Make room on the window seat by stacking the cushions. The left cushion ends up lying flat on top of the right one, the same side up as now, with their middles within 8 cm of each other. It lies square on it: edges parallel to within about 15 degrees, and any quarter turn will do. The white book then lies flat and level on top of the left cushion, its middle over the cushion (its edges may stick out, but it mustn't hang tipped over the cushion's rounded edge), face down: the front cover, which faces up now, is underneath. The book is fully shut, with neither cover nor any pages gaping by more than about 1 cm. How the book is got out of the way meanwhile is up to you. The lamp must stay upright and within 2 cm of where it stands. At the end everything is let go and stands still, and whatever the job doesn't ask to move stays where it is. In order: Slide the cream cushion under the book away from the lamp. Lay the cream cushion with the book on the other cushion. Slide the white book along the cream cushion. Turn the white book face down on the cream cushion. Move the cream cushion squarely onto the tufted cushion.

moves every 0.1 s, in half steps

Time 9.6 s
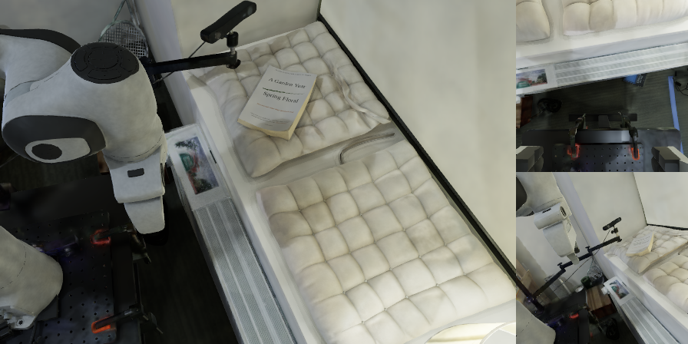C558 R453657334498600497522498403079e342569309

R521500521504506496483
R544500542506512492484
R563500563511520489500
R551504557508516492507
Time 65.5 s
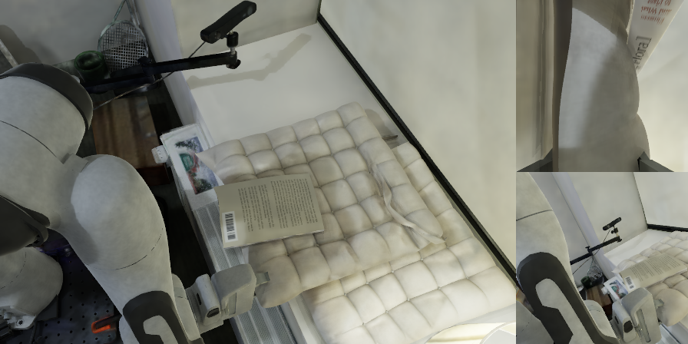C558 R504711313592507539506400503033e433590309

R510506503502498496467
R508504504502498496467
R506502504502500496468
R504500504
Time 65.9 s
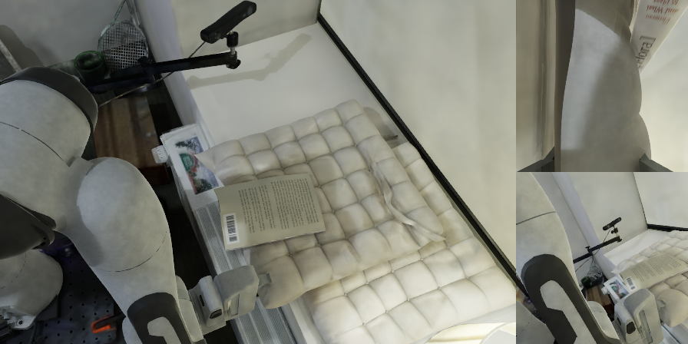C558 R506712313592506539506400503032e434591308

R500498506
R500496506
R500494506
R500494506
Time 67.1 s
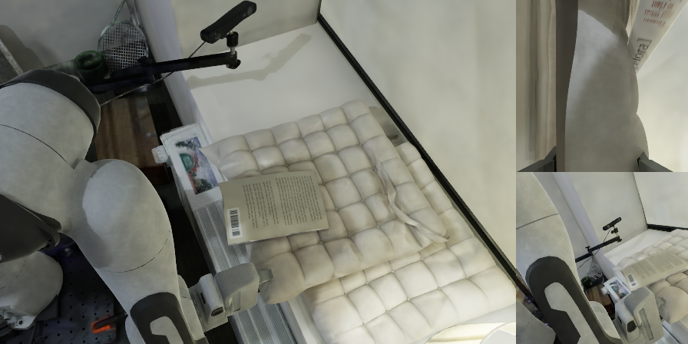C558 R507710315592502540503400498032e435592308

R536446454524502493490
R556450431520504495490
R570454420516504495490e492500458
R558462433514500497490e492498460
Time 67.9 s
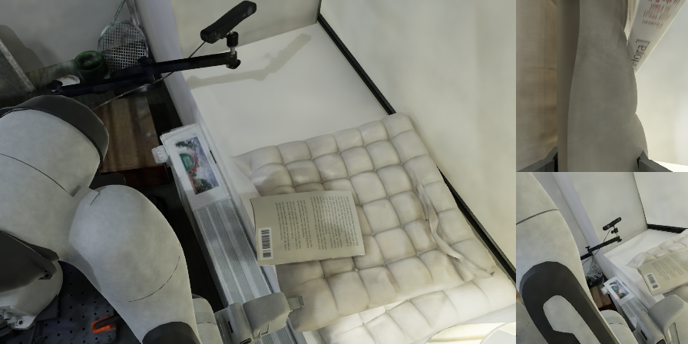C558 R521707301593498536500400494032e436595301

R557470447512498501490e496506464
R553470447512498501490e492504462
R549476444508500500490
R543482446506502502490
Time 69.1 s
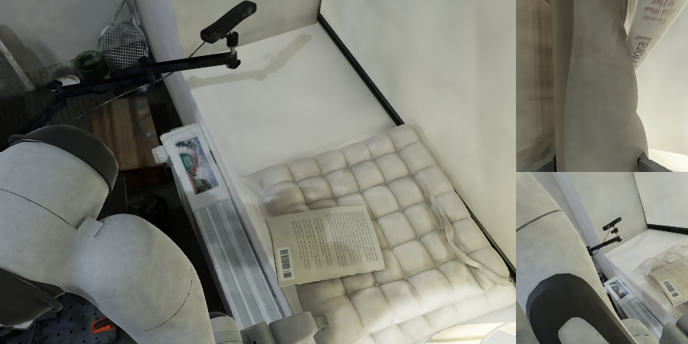C558 R531710293593501536502400496032e438600295

R501506486488500505490
R501506486488500505490e493494488
R499506486488500505490e491494487
R499504486488498505535
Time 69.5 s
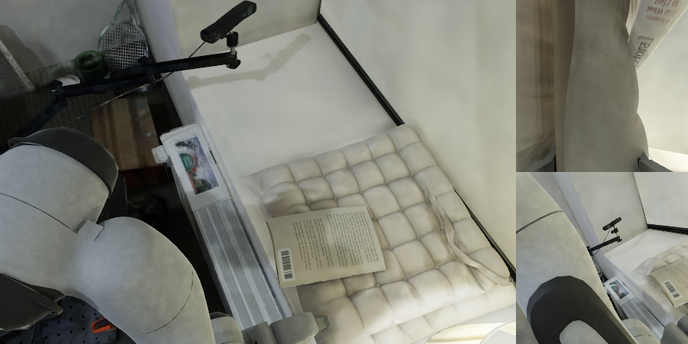C558 R532711293594501535503400497033e438601294

R497502488488498505535
R497500488488498505532
R495500488490498505510
R493502488492498506500
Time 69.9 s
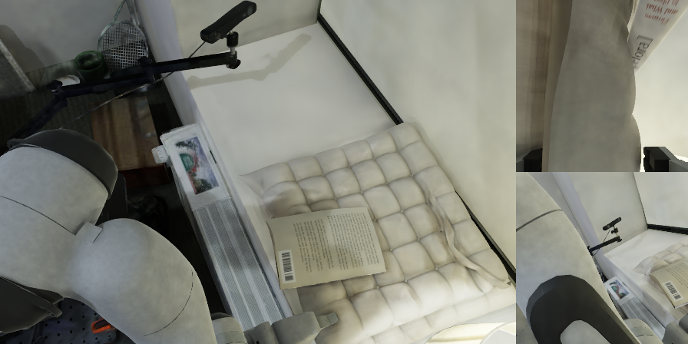C558 R533711292593503536503400500067e438600294

R491502489496500506500
R490502493
R492502500
R492500504
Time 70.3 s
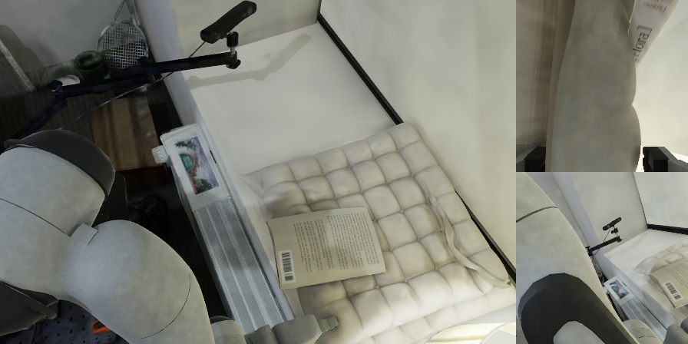C558 R532711290593505535505400502066e437600293

R494500506
R494500506
R496498504
hold
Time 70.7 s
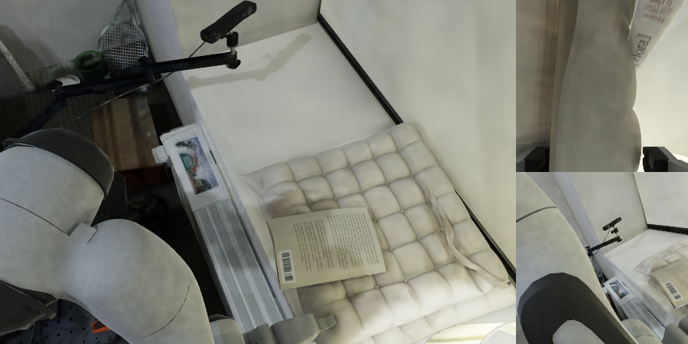C558 R532711291593506536505400502066e437600293

hold
hold
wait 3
R478500497
R456500492
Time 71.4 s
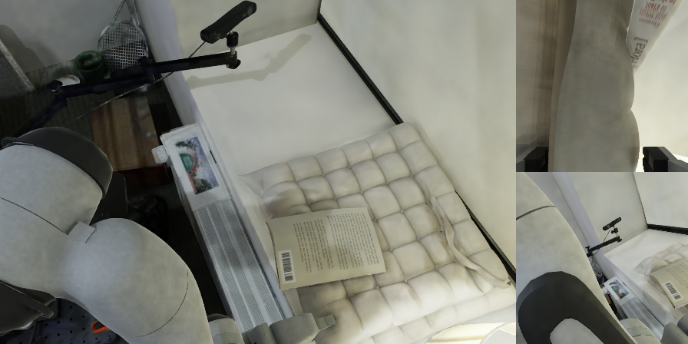C558 R531711291593506536506400502066e437599293

R439496489
R427490484
R424468492494496498500
R426450502492492500500
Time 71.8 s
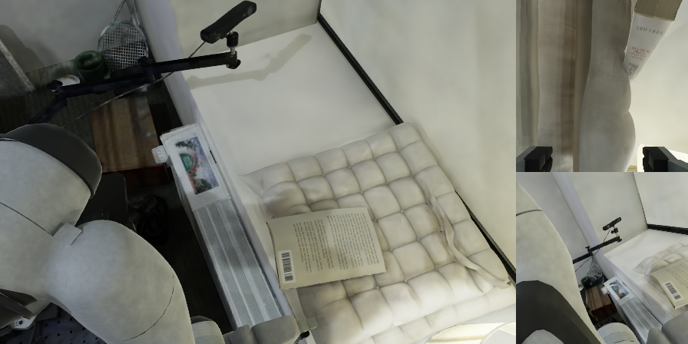C558 R522711290593508536508400503066e433595293

R433416523486486503505
R438390537480482507505
R439374547475478511508
R441366553473478513507
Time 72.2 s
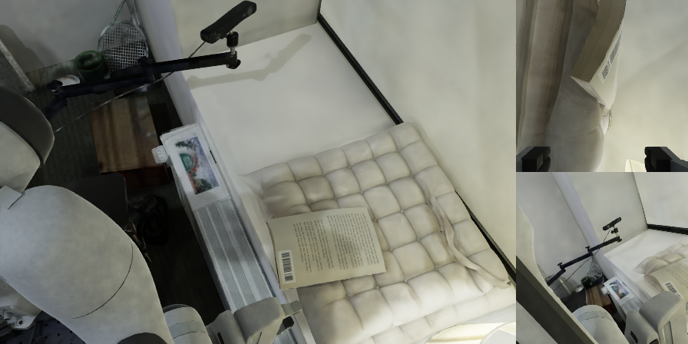C558 R514698295589515543511401512070e422583297

R439366555473478515509
R439368555475480517506
R452404538483486513505
R469438522492492508500
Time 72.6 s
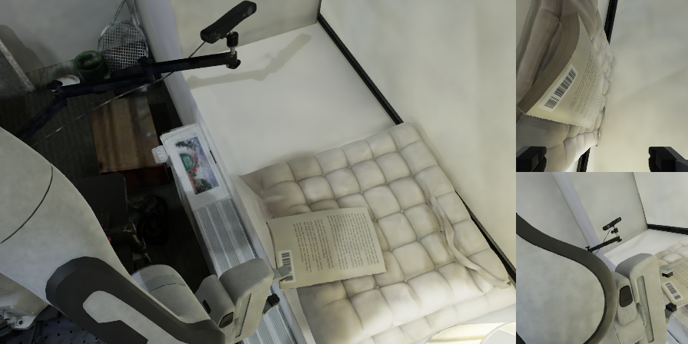C558 R507681302583526549515405526075e405570306

R481474509
R490498501
R498506500
R502504498
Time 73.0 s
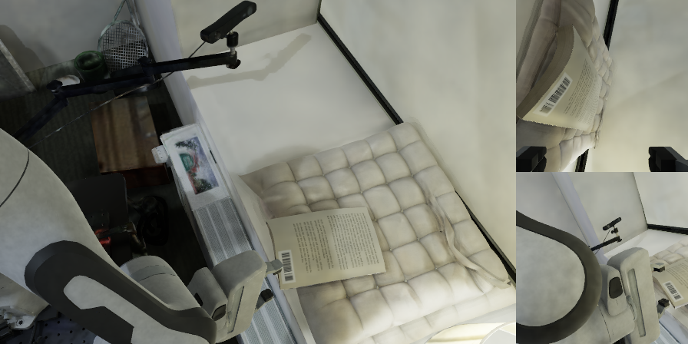C558 R505679303583528549516405527075e401568307

R504502498
R506500498
R506500500
R508500500
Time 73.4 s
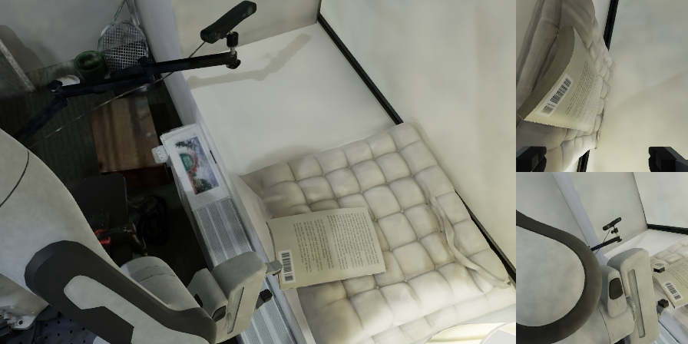C558 R504679303582528550516405526075e401568307

R508500498
R506500498
R504502498
R502504498
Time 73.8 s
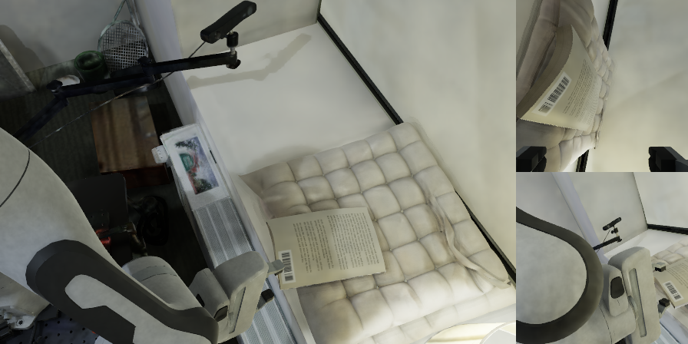C558 R505679303582528550516405526075e401568307

hold
hold
hold
hold
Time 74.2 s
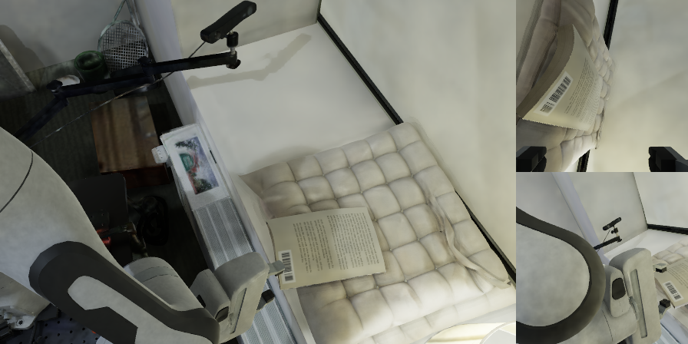C558 R505679303582528550516405526075e402569307

hold
hold
hold
hold
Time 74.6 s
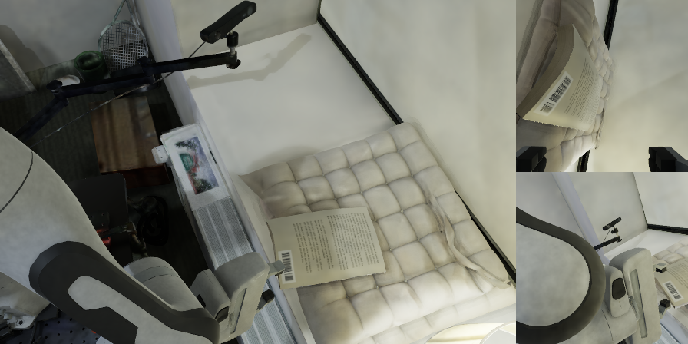C558 R505679303582528550516405526075e402569307

hold
hold
hold
hold
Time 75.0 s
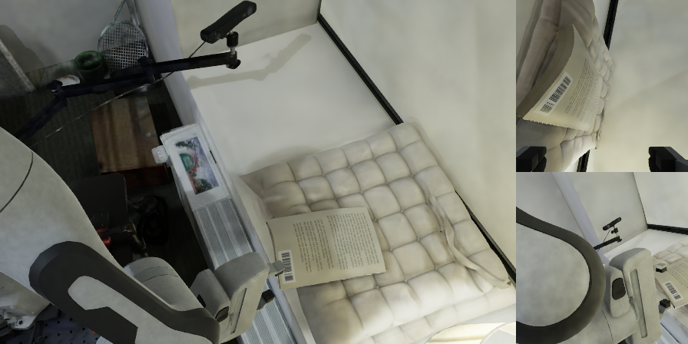C558 R505679303582528550516405526075e402569307

hold
hold
hold
hold
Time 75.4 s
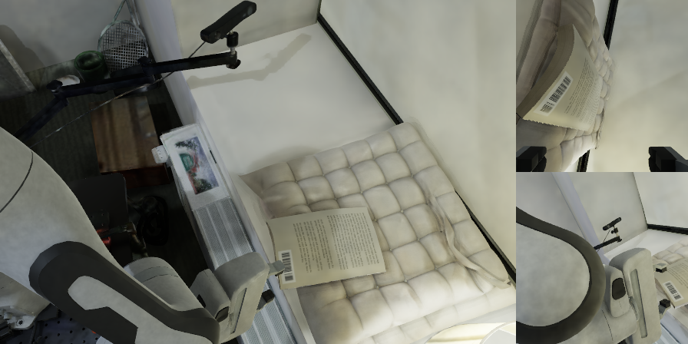C558 R505679303582528550516405526075e402569307

done
